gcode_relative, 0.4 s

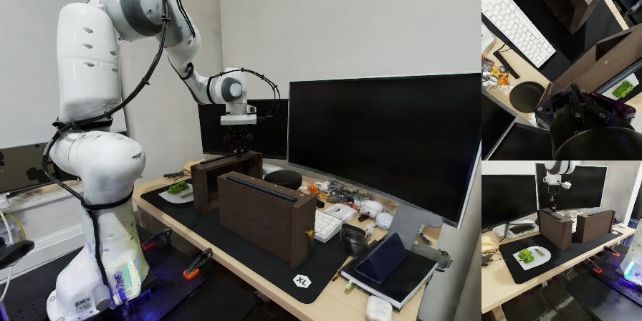R 562 89 209, 1 0 -100, -66 75 0, 6. Camera -164 -589 488, 70 65 -29, 67 -74 -3

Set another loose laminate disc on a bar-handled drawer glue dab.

G91 G1 X0.1 Y0.0 Z4.7 A0.0 B0.0 C0.0 S21.7
